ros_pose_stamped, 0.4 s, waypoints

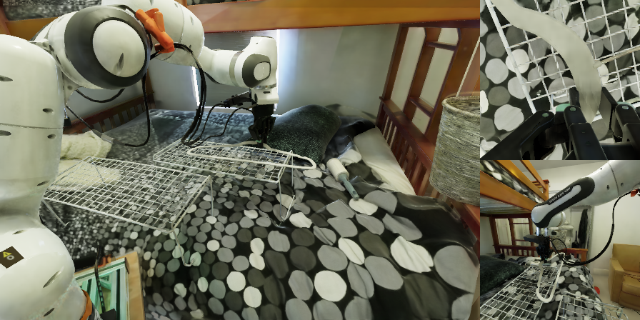R 608 327 256, 0 4 -100, 89 46 1, 23. Camera 238 -361 626, 33 81 -49, 91 -40 -5
pose: {position: {x: 0.6076, y: 0.3272, z: 0.2561}, orientation: {x: -0.522, y: -0.853, z: -0.015, w: 0.012}}
gripper: {position: 0.0228}

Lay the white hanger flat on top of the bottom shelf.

pose: {position: {x: 0.5575, y: 0.4816, z: 0.2364}, orientation: {x: -0.541, y: -0.841, z: 0.001, w: 0.006}}
gripper: {position: 0.0000}
